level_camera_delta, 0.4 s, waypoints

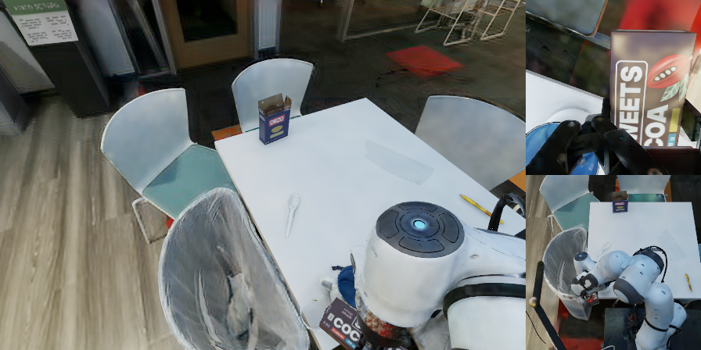R 209 547 67, 17 97 -16, -69 0 -72, 64. Camera 672, 1 76 65, 100 -2 0

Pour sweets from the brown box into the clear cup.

R498502499500500500460
